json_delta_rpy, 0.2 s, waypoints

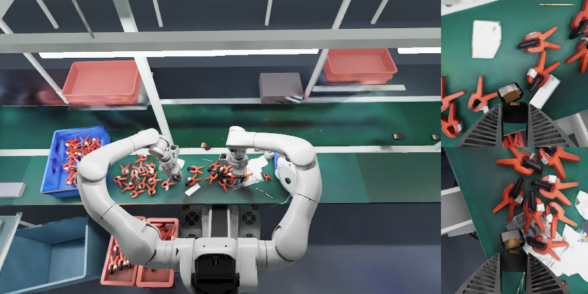R 411 -113 120, -9 -9 -99, 95 -30 -6, 36. L 418 230 111, -5 -5 -100, -26 -96 6, 36. Camera -85 -25 1367, 49 1 -87, 0 -100 -1

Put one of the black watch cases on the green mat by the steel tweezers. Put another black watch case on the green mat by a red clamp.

{"right": {"position": {"x": -31.3, "y": 7.8, "z": -11.0}, "rotation": {"roll": -6.3, "pitch": -2.9, "yaw": -0.3}, "grip": 0.27}, "left": {"position": {"x": -26.0, "y": 3.7, "z": -7.1}, "rotation": {"roll": -1.2, "pitch": 3.7, "yaw": -4.4}, "grip": 0.28}}
